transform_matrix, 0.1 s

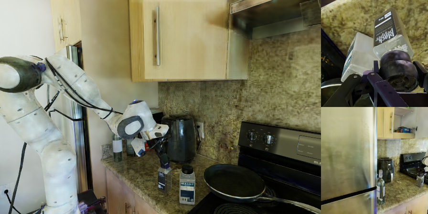R 426 -166 173, 37 -11 -92, 32 95 1, 54. Camera -46 -736 565, 61 78 -14, 79 -62 -1
matrix: -0.871 0.323 0.371 0.426 0.302 0.946 -0.115 -0.166 -0.388 0.012 -0.922 0.173; gripper: 0.054

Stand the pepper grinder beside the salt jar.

matrix: -0.874 0.314 0.370 0.418 0.288 0.949 -0.126 -0.179 -0.391 -0.004 -0.920 0.154; gripper: 0.014
